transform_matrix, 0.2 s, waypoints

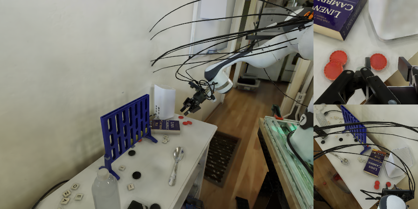R 486 -347 35, 58 46 -67, 64 -77 1, 49. Camera 326 569 503, 32 -85 -42, -93 -36 1
matrix: 0.515 0.635 0.576 0.486 0.433 -0.772 0.465 -0.347 0.740 0.010 -0.673 0.035; gripper: 0.049

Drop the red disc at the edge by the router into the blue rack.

matrix: 0.492 0.644 0.586 0.490 0.411 -0.765 0.496 -0.341 0.768 -0.003 -0.641 0.039
